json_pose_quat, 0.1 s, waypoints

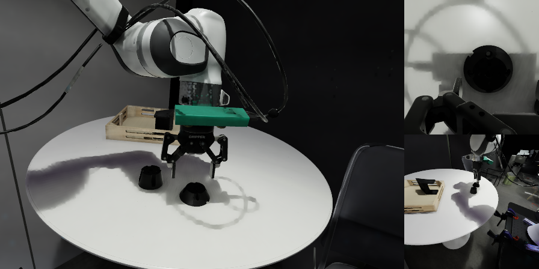R 562 -165 48, -9 -9 -99, -66 75 -1, 87. Camera 194 -374 319, 82 44 -36, 51 -85 12
{"arm": {"position": [0.562, -0.165, 0.048], "rotation": [0.056, 0.351, -0.934, 0.029], "gripper": 0.087}}

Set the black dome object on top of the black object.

{"arm": {"position": [0.557, -0.173, 0.047], "rotation": [0.002, 0.348, -0.937, 0.000], "gripper": 0.088}}
